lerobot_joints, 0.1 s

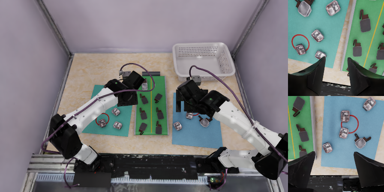R joints 43 70 66 -56 25 35, 238 -162 184, 59 -1 -80, 0 -100 1, 87. L joints -39 87 76 -58 -23 -42, 276 136 160, 50 9 -86, 13 -99 -3, 47. Camera -157 25 954, 51 3 -86, 1 -100 -3
{"right_j1.pos": 42.7, "right_j2.pos": 70.4, "right_j3.pos": 66.1, "right_j4.pos": -56.4, "right_j5.pos": 25.4, "right_j6.pos": 35.4, "right_grip.pos": 100, "left_j1.pos": -39.3, "left_j2.pos": 86.7, "left_j3.pos": 76.2, "left_j4.pos": -58.4, "left_j5.pos": -23.4, "left_j6.pos": -42.4, "left_grip.pos": 54}

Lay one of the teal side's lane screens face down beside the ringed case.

{"right_j1.pos": 42.7, "right_j2.pos": 70.4, "right_j3.pos": 66.1, "right_j4.pos": -56.4, "right_j5.pos": 25.4, "right_j6.pos": 35.4, "right_grip.pos": 100, "left_j1.pos": -38.3, "left_j2.pos": 105.8, "left_j3.pos": 91.5, "left_j4.pos": -57.9, "left_j5.pos": -21.2, "left_j6.pos": -53.9, "left_grip.pos": 54}
